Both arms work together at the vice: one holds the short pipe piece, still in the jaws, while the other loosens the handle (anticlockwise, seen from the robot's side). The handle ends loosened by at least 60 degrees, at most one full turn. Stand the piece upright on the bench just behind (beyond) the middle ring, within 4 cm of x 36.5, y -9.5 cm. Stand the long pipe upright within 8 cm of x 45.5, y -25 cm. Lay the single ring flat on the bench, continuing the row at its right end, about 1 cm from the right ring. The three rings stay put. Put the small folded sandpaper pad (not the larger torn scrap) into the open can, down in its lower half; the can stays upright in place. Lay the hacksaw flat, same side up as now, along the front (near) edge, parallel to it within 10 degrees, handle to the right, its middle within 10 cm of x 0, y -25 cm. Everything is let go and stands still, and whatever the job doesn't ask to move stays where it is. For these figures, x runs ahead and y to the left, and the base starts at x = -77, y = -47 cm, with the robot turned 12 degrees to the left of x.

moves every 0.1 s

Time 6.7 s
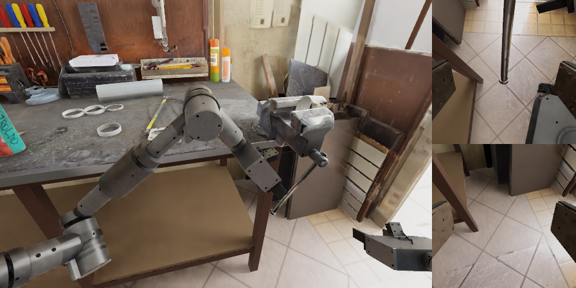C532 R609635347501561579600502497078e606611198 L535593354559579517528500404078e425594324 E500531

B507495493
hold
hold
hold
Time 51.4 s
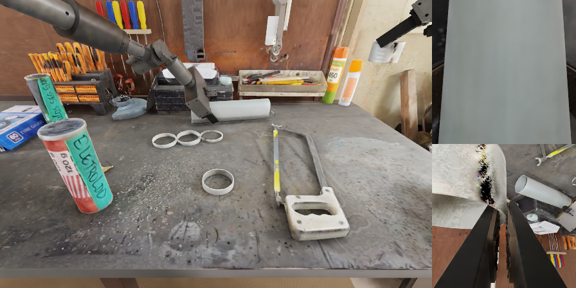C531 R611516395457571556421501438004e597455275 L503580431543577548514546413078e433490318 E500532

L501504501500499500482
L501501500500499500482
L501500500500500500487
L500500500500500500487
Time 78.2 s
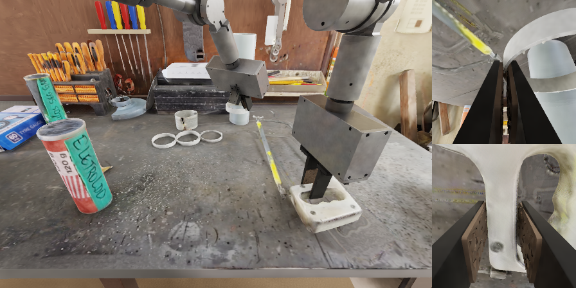C531 R552575323501600500518499402022e579457248 L531562400535582545421501561002e436481308 E500532

R498500497500482500490
R498500497500482500490
R498501497500482500490
R498501497500482500490
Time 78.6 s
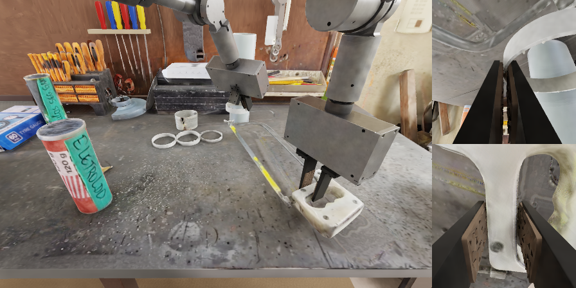C531 R551575322501600500548499412022e584455250 L531562400535582545421501561002e436481308 E500532

R497500497500482500490
R497500497500483500490
R498500497500483500490
R498501497500482500490
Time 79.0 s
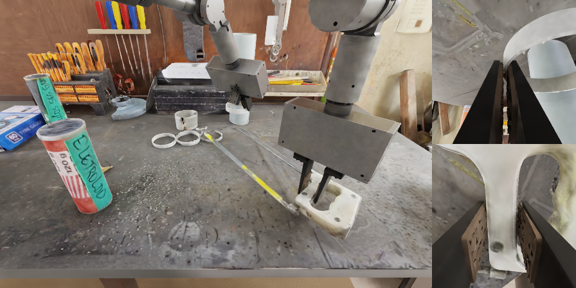C531 R550575321501600500570499428022e589455252 L531562400535582545421501561002e436481308 E500532

R498501497500482500490
R498500497500482500490
R498500497500482501490
R498500497500483501490 L500507500
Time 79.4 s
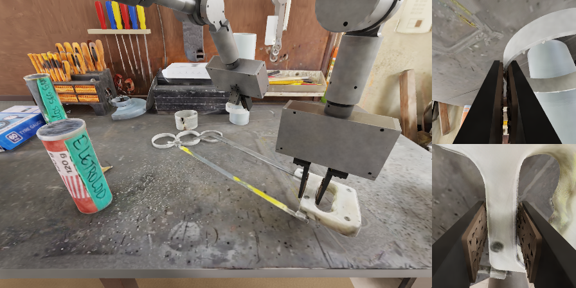C531 R549575320500600500587500450022e594454254 L531562400535582545421501561002e436481308 E500532

R498501497500483500490 L500513500
R498501498500489500490 L499509500
R499500498499493500490 L499509500
R499500498499491500490 L500512500
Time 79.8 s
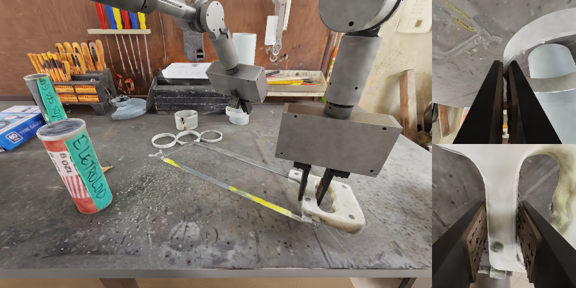C531 R549575319500600500594500466022e597454256 L531565401536582545421500562002e436482309 E500532

R498501499500490500490 L499515500
R499501499500492500490 L500512500
R499500498500492500490 L500511500
R498500498500490500490 L500513500
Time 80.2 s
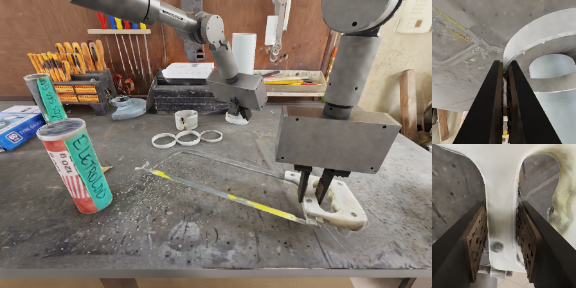C531 R548575318500600500597500477022e599454257 L531570401536582545421500562002e436483309 E500532

R498501498500490500490 L499515500
R499501499500492500490 L499511500
R500500499500492500490 L500511500
R499500498500490500490 L500513500
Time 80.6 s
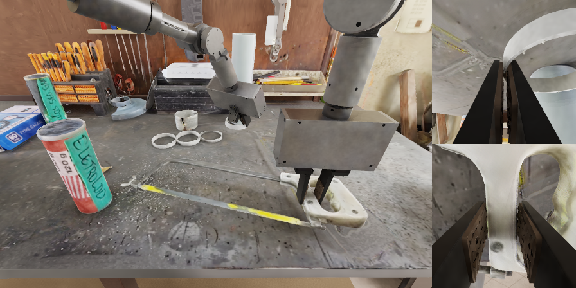C531 R548575318500600500600500494022e601454259 L531576401536582545421500562002e437484311 E500532

R498501498500490500490 L499515500
R499501498500492500490 L500511500
R498500498500488500490 L500509500
R497500497500484500490 L500509500
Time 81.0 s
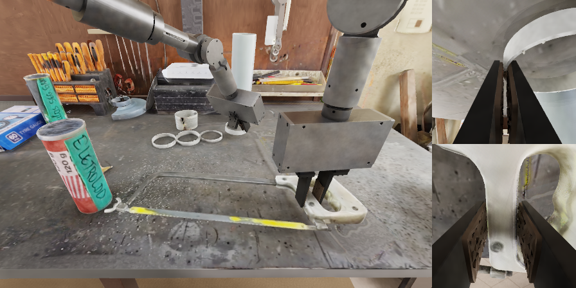C531 R547575317501600500599499511022e603454261 L531581401536582545421500562002e438486311 E500532

R492503498500490500490 L500507500
R488505499 L500503500
R487505500500499500490 L500501500
R487505499 L500502500
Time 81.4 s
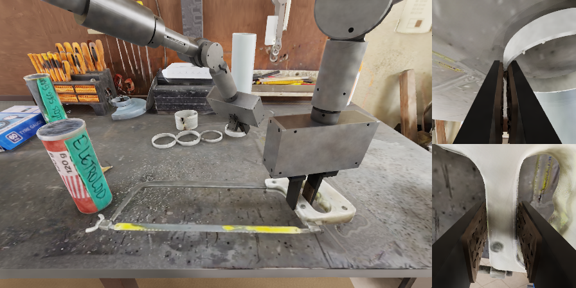C531 R542576317500600500598500518022e601455263 L531582401536582545421500562002e438486312 E500532

R487505499500498500490 L500502500
R487506499 L500502500
R488505500 L500502500
R493509500 L500502500
